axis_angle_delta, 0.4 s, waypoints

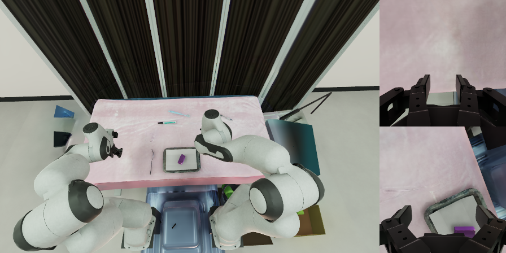R 379 -153 194, -4 -1 -100, -92 39 3, 85. L 338 410 171, 0 0 -100, -3 -100 0, 36. Camera -106 -43 1213, 53 0 -85, -1 -100 0

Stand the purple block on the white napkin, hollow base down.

right position: 0.2 -0.8 0.7; rotation: 0.42 -0.90 0.11 2.8
left position: 0.0 0.0 0.0; rotation: -0.10 0.38 -0.92 0.1; gripper: 3.6
